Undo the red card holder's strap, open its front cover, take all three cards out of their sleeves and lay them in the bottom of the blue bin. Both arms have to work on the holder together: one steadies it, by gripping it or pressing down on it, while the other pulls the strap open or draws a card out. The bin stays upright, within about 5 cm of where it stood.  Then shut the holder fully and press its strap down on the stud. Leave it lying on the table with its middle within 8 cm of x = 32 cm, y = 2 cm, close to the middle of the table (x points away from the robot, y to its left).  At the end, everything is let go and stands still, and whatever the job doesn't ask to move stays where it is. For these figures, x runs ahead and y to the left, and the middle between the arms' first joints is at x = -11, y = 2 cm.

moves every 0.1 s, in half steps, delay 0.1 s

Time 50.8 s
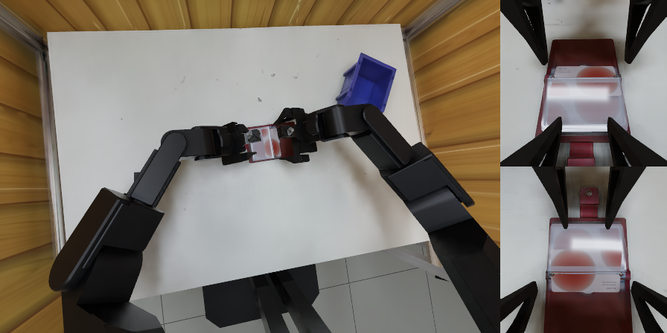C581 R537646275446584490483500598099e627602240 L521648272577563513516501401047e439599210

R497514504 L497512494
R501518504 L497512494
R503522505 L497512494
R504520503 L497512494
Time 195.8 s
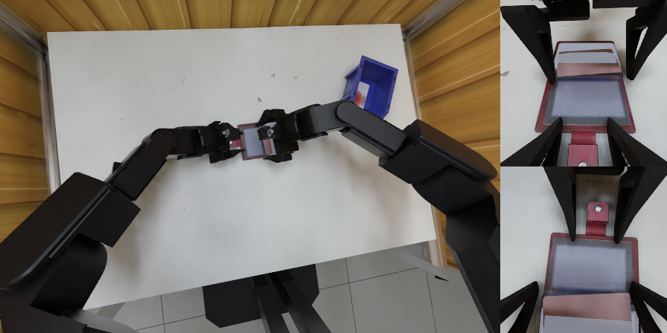C581 R526650274444582487477500597096e620588254 L513650274584552515517501402046e433583219

L501510492
L501510492
L501510492
L501510492
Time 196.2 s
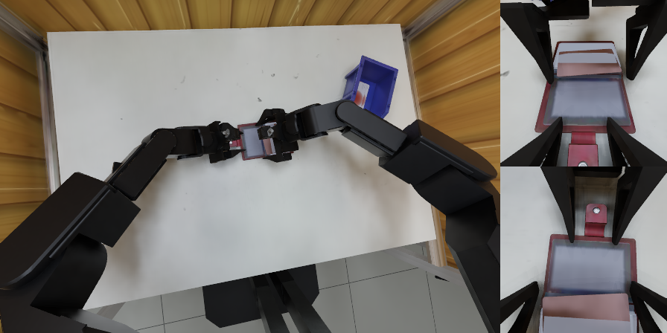C581 R526649274444582487477500597096e620588254 L513650274584552515517501402046e433583219

R504500503 L501510492
R504500503 L501510492
R504500503 L501510492
L501510492
L501510492
L501510492
L501510492
R504500503 L501510492
R507500505 L501510492
R507500505 L501510492
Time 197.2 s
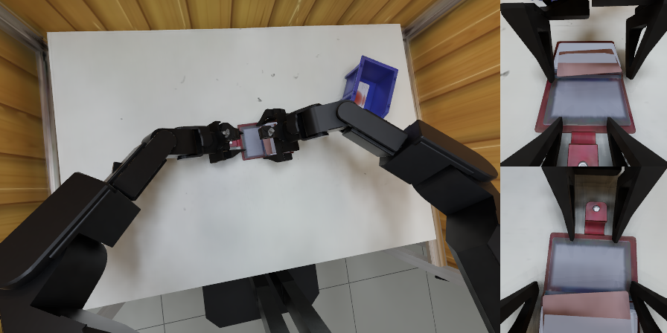C581 R526649275444582487478500598096e620588254 L513650274584552515517501402046e433583219

R503500505 L501510492
L501510492
L501510492
L501510492
L501510492
L501510492
L501510492
R500498502500500500495 L501510492
R500500500500500500495 L501510492
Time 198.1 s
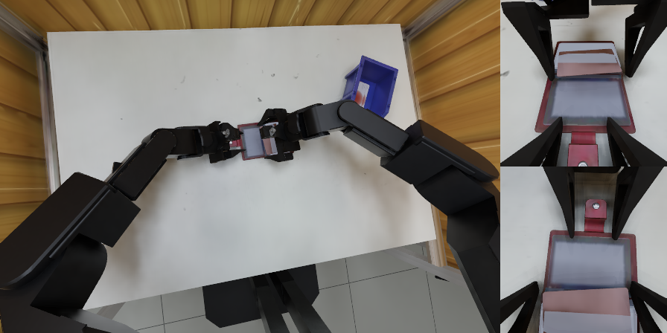C581 R527649275444582487478500598095e621588254 L513650274584552515517501402046e433583219

R500500500500500500490 L501510492
R500500500500500500490 L501510492
R500500502500500500490 L501510492
R500500500500500500492 L501510492
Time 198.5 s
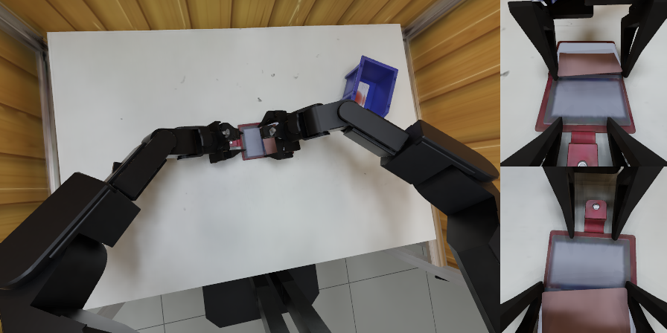C581 R527649275444582487478500598085e621588254 L513650274584552515517501401046e433583219

R500502500500500500495 L501510492
R500502500500500500495 L501510492
R500500500500500498505 L501510492
L501510492
